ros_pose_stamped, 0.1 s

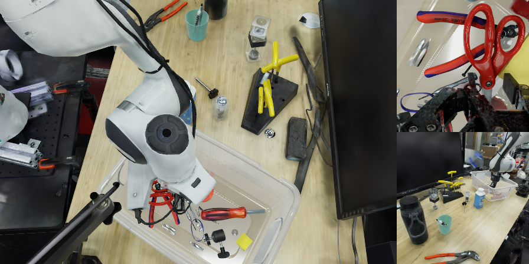R 487 -237 26, 0 0 -100, 1 100 0, 40. Camera 517 -466 815, 3 45 -89, 100 -6 0
pose: {position: {x: 0.4873, y: -0.2370, z: 0.0256}, orientation: {x: 0.003, y: 1.000, z: 0.001, w: 0.002}}
gripper: {position: 0.0402}

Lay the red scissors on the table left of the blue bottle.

pose: {position: {x: 0.4874, y: -0.2370, z: 0.0256}, orientation: {x: 0.004, y: 1.000, z: 0.001, w: 0.002}}
gripper: {position: 0.0357}
